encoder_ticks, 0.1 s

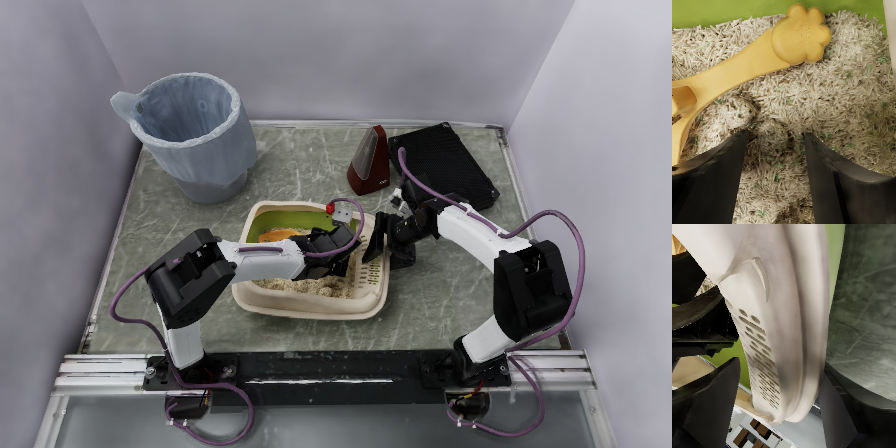R joints 20 89 57 -41 -30 30, 235 -113 91, 6 54 -84, -8 -83 -55, 60. L joints -57 105 61 -15 -26 -34, 268 -1 31, 62 -16 -77, -26 -97 -1, 50. Camera -177 8 946, 52 -3 -86, -1 -100 2
2275,3065,2695,1583,1708,2393,60,1402,3239,2737,1882,1754,1660,50

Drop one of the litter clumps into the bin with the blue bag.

2275,3070,2696,1575,1714,2391,21,1402,3240,2736,1877,1756,1659,43
